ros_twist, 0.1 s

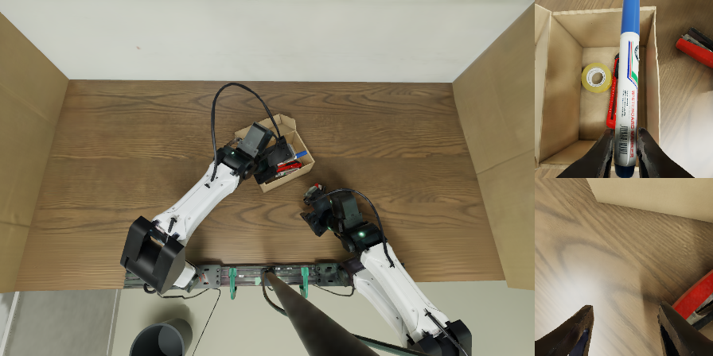R 198 -129 90, 40 45 -80, 66 -74 -9, 45. L 327 -12 162, 28 -46 -84, -91 -42 -8, 15. Camera 38 33 903, 32 -4 -95, -1 -100 3

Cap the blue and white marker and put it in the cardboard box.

right_twist: {linear: {x: 0.038, y: -0.020, z: -0.015}, angular: {x: -0.09, y: 0.29, z: -0.56}}
right_gripper: {position: 0.045}
left_twist: {linear: {x: 0.020, y: -0.003, z: -0.002}, angular: {x: 0.03, y: 0.00, z: 0.04}}
left_gripper: {position: 0.000}
